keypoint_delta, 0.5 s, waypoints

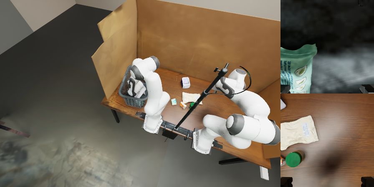R 726 957 620, 2 100 -1, 94 -3 -35, 78. L 18 1239 747, 45 85 -28, 55 -2 83, 78. Camera 1300, 0 84 54, 100 0 0

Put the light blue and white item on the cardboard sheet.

L498510502500499499507500505
